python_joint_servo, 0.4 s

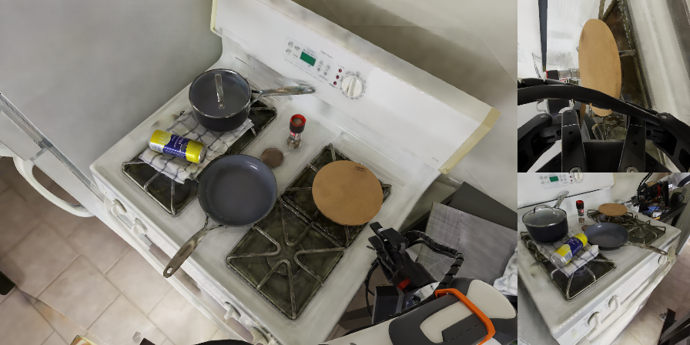R joints -25 32 -18 -98 79 102 -38, 653 -255 82, 62 66 -43, -28 -32 -90, 44. Camera 328 -118 827, 40 21 -89, 47 -88 1
arm.servo_j([-0.433, 0.560, -0.315, -1.710, 1.372, 1.781, -0.672])
arm.gripper.move(0.044)

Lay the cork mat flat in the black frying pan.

arm.servo_j([-0.447, 0.578, -0.305, -1.692, 1.366, 1.772, -0.663])
